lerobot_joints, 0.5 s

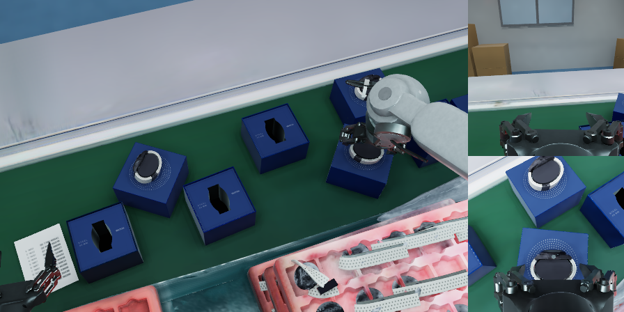R joints 29 23 -80 78 145 -31 51, 559 -512 104, 28 -18 -94, -53 -85 0, 89. L joints 75 -77 -32 -117 -9 29 4, 528 214 165, 95 -13 -28, -14 -99 1, 89. Camera 99 -49 1036, 49 -16 -86, -32 -95 0
{"right_j1.pos": 29.1, "right_j2.pos": 23.0, "right_j3.pos": -80.3, "right_j4.pos": 78.3, "right_j5.pos": 144.6, "right_j6.pos": -30.6, "right_j7.pos": 50.5, "right_grip.pos": 100, "left_j1.pos": 75.3, "left_j2.pos": -77.4, "left_j3.pos": -31.6, "left_j4.pos": -116.6, "left_j5.pos": -8.9, "left_j6.pos": 28.7, "left_j7.pos": 4.4, "left_grip.pos": 100}

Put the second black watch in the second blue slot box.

{"right_j1.pos": 28.2, "right_j2.pos": 23.6, "right_j3.pos": -80.6, "right_j4.pos": 77.4, "right_j5.pos": 144.4, "right_j6.pos": -29.9, "right_j7.pos": 49.6, "right_grip.pos": 56, "left_j1.pos": 75.3, "left_j2.pos": -77.4, "left_j3.pos": -31.6, "left_j4.pos": -116.6, "left_j5.pos": -8.9, "left_j6.pos": 28.7, "left_j7.pos": 4.4, "left_grip.pos": 100}
